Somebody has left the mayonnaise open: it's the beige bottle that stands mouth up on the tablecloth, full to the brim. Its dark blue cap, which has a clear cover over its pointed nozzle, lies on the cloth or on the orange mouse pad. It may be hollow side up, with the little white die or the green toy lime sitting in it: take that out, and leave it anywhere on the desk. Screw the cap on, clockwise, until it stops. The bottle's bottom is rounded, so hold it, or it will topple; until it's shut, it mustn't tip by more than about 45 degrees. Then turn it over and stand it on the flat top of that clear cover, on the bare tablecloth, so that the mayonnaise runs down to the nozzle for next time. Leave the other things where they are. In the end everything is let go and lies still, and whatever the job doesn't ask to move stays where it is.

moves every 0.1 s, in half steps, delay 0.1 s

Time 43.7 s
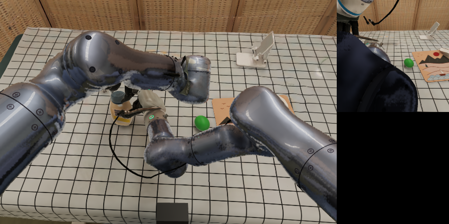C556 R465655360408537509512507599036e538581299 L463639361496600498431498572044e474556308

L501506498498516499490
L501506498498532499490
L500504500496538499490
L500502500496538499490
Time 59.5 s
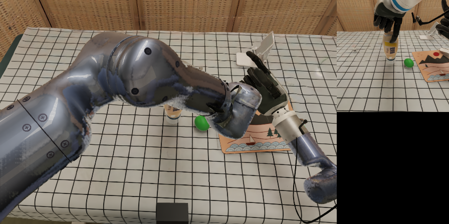C556 R549606358461409517496520598067e594586281 L502637360500600500475500597036e491547297

L498498503
L498496506
L499498504
hold
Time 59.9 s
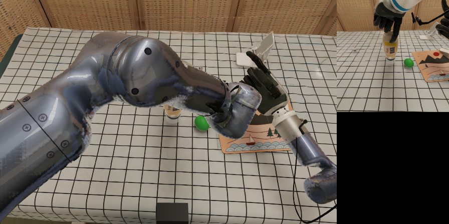C556 R549606358461409517496520598067e594586281 L502637360500600500475500597036e491547297

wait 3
L498504499
L500508500
L500510500
L500510500
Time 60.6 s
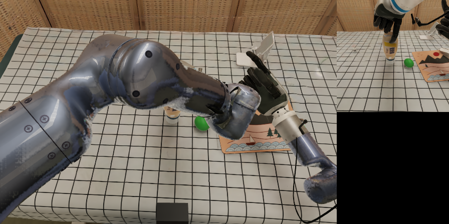C556 R549606358461409517496520598067e594586281 L502638360500600501475499597036e491548296

L500510500
L502510501
L502510501
L503510500
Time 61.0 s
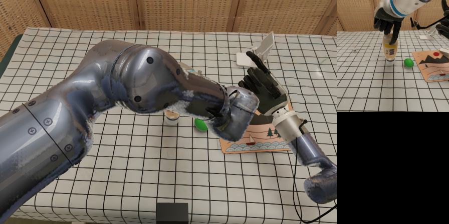C556 R549606358461409517496520598067e594586281 L502640360500600501475499597036e491550296

L501510498
L500510500
L502512501
L503512500
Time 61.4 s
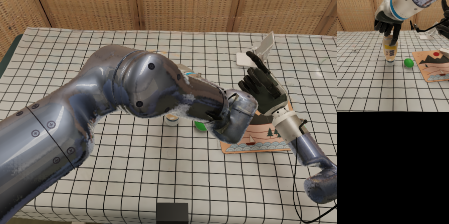C556 R549606358461409517496520598067e594586281 L502641361500600501475499597036e491551296

L500500500
L500500500500500500490
hold
hold
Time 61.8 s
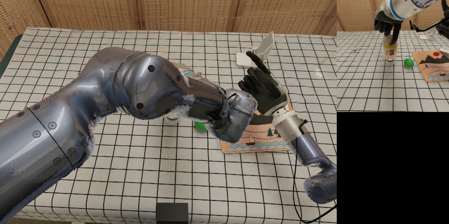C556 R549606358461409517496520598067e594586281 L502641362499600502475498597036e491552296

hold
hold
L501502498500500500540
L501502498500500500540
L501502498500500500533
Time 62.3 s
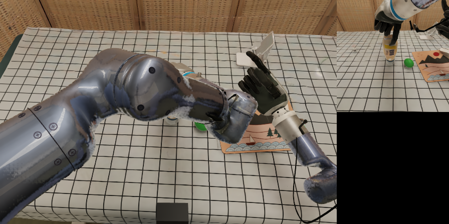C556 R549606358461409517496520598067e594586281 L501641362499600502475498597049e491552296

L503500500500500500514
L503500500500500500507
hold
hold
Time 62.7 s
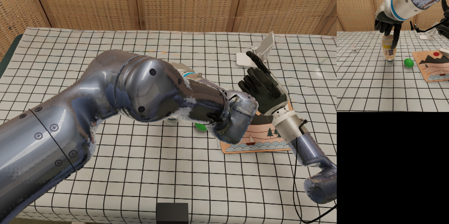C556 R549606358461409517496520598067e594586281 L502641361499600502475498597070e491552296

hold
L500472500
L500444500
L487428500
L475432496
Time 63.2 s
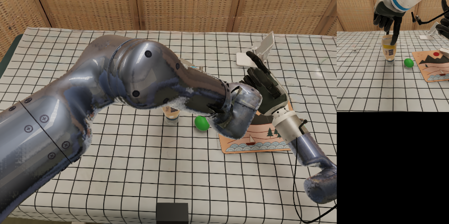C556 R549606358461409517496520598067e594586281 L501635361499600502475498597070e490546297

L446436489
L425436486
L424450488
L440460492
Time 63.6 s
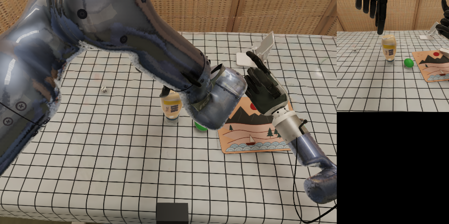C556 R549606358461409517496520598067e594586281 L491623358499600502475498597070e483530300

L469480494
L489492502
hold
hold
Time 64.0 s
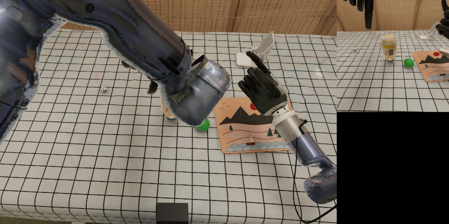C556 R549606358461409517496520598067e594586281 L485619357499600502475498597070e479524301

hold
hold
hold
hold
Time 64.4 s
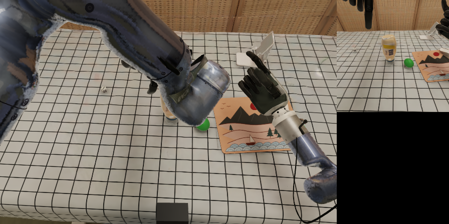C556 R549606358461409517496520598067e594586281 L485619357499600502475498597070e478524301

hold
hold
hold
hold
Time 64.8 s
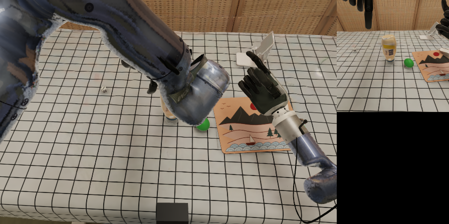C556 R549606358461409517496520598067e594586281 L485619357499600502475498597070e478524301

hold
hold
hold
hold
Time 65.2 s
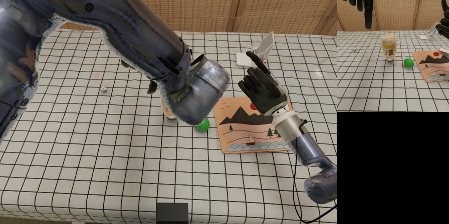C556 R549606358461409517496520598068e594586281 L485619357499600502475498597070e478524301

done
